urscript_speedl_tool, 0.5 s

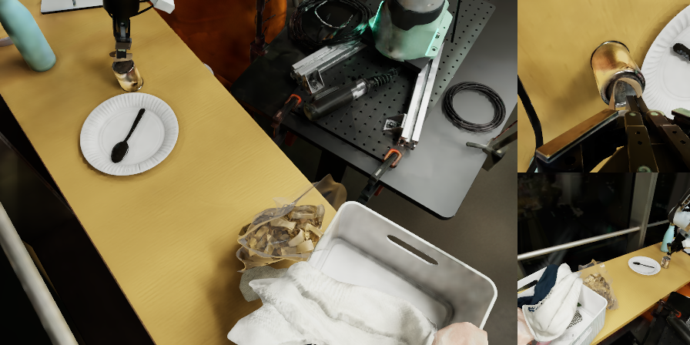R -318 812 730, -22 95 -23, 25 -17 -95, 3. Camera 919, 0 89 46, 100 0 0

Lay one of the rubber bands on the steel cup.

speedl(in_tool([0.000, -0.001, 0.000, 0.00, 0.00, 0.00]), a=5)
rq_move(255)
